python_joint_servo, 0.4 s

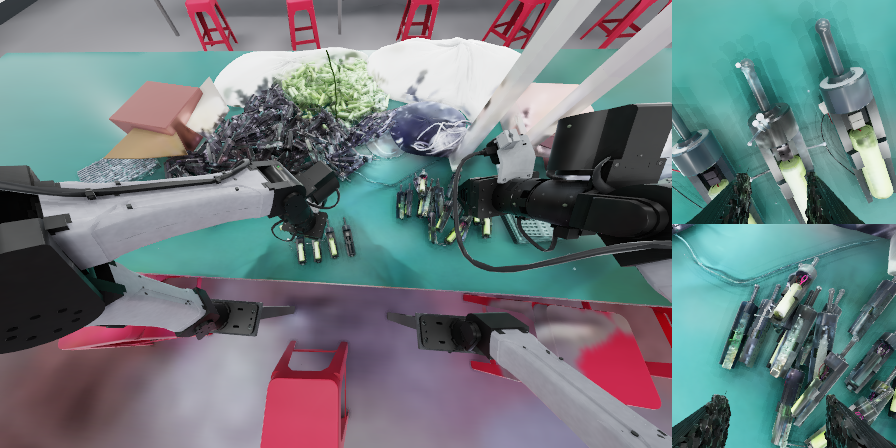R joints 5 60 57 -48 -5 -6, 284 -268 216, 61 14 -78, 22 -97 1, 46. L joints -44 100 67 -51 0 -35, 232 82 63, 6 -6 -100, -18 -98 5, 28. Camera 48 -14 563, 39 5 -92, 6 -100 -3
right.servo_j([0.095, 1.047, 0.992, -0.843, -0.080, -0.112])
right.gripper.move(0.046)
left.servo_j([-0.774, 1.752, 1.164, -0.897, -0.006, -0.608])
left.gripper.move(0.028)

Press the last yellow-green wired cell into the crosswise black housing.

left.servo_j([-0.660, 1.646, 1.048, -0.850, -0.048, -0.096])
